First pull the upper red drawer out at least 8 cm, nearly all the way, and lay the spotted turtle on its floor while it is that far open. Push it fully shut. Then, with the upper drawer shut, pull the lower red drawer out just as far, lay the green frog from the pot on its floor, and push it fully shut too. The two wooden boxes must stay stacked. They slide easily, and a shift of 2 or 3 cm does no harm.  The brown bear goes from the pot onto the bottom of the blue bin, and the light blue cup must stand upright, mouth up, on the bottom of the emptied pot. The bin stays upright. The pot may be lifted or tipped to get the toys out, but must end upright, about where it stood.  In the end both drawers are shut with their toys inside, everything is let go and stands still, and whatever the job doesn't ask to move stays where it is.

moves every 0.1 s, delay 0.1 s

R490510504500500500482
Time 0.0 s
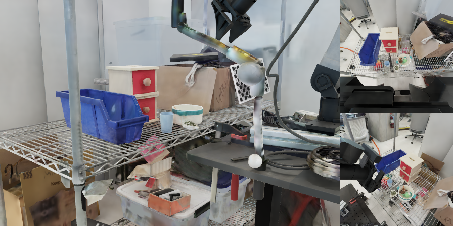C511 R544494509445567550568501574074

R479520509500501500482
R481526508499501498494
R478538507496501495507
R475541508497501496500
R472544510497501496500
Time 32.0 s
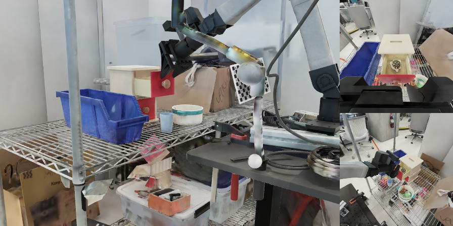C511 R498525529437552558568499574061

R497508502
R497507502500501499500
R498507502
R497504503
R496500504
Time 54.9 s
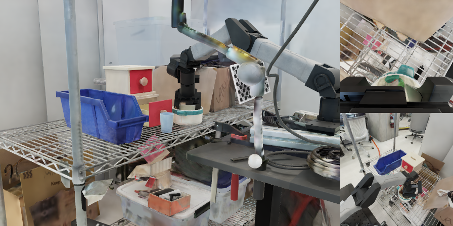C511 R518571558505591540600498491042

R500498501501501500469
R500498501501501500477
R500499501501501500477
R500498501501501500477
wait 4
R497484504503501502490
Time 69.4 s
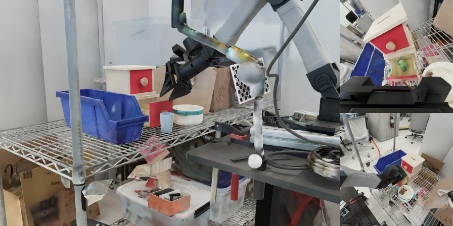C511 R496545528425556535563544564047

R492509500497497503500
R492507503498498502500
R493506504
R491504507
R490501508501498503500
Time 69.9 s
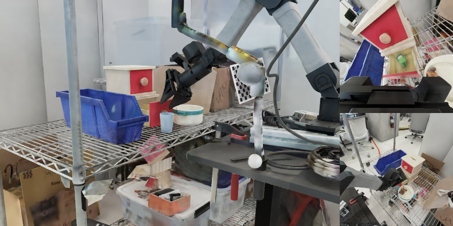C511 R496551527425559532563547562047

R489498509501498503500
R489493510502498504500
R488489510503499505500
R488487511503499505500
R489488511503499505500
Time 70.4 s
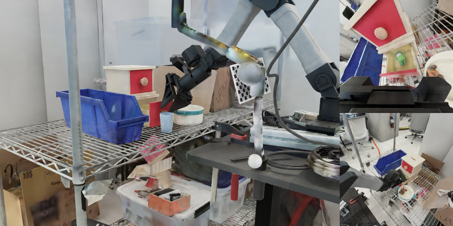C511 R496553526426560531563547562047

R489488510502499504500
R491490508502499504500
R494493505501499503500
R498499501
hold
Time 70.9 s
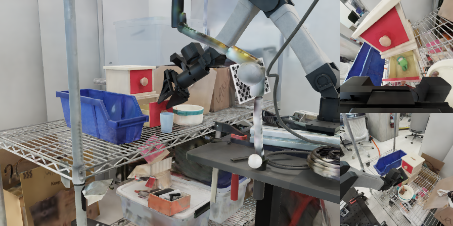C511 R493550529423556531561548563047

hold
hold
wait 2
R490508507507501497509
R481516513513502494509
R475519521519503492500
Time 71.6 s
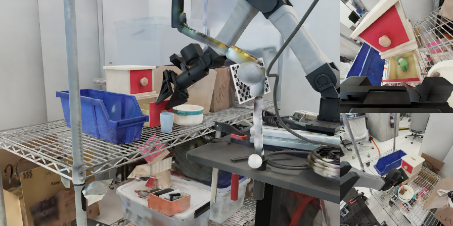C511 R491552532423555533561546564057

R474519523523504491500
R473516524526504491500
R474514526528505491500
R477514524527504491500
R481515521525504490500
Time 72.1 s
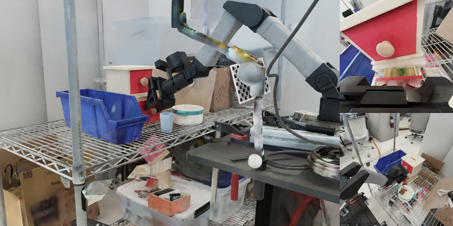C511 R479558542428546552566522572056

R486514517521503490500
R488512514518503491500
R490508510515502493500
R492505507513502494500
R495504503509501495500
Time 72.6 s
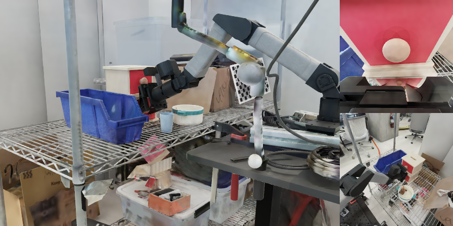C511 R474562549433539563569502573056

R497504500506501496500
R505490493504501498500
R511477487504501500500
R521478479502499499500
R527475474499497497500
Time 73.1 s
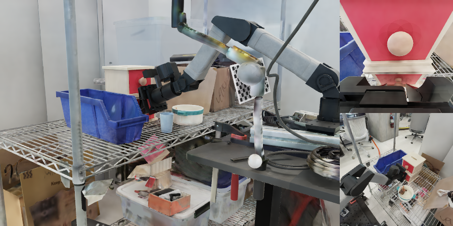C511 R478563547434540564569499572056

R529459486497494496500
R532447499494492494500
R531443508492488493500
R532443517493487494500
R528454516492485493500
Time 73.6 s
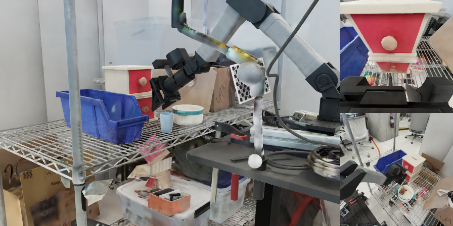C511 R493554546437558552564501577056

R522462511492483492500
R517474506492482492500
R515483506493482493500
R516485508493483492500
R518492508493484491500
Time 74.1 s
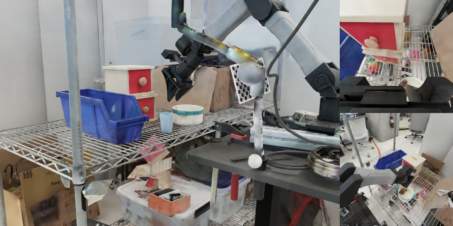C511 R504547550441576529552507585056

R513498505496487493500
R510503505497489495500
R509507502496490494500
R508509501496491494500
R508509503497493495500
